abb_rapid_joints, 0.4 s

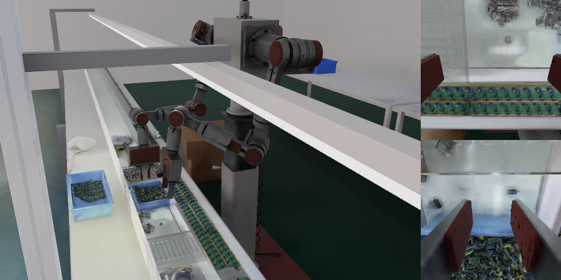R joints 116 -100 -93 -64 -8 91 96, 426 -188 64, 1 1 -100, -100 -2 -1, 30. L joints -92 -105 128 -104 16 107 -31, 415 198 174, 15 -1 -99, -3 -100 1, 84. Torso joints 224. Base. Camera 761 1535 886, -35 -87 -34, -93 37 0
T_ROB_R: MoveAbsJ [116.4,-100.4,-92.9,-64.2,-7.6,90.8,95.9], vmax, fine, tool0;
T_ROB_R: g_MoveTo 30.1;
T_ROB_L: MoveAbsJ [-91.9,-105.2,128.4,-103.9,16.3,107.1,-31.4], vmax, fine, tool0;
T_ROB_L: g_MoveTo 84.0;
Set_torso [224.0];
Set_base [0.0,0.0,0.0];

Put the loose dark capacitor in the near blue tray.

T_ROB_R: MoveAbsJ [112.6,-98.6,-96.7,-69.8,-5.0,92.6,98.0], vmax, fine, tool0;
T_ROB_R: g_MoveTo 28.6;
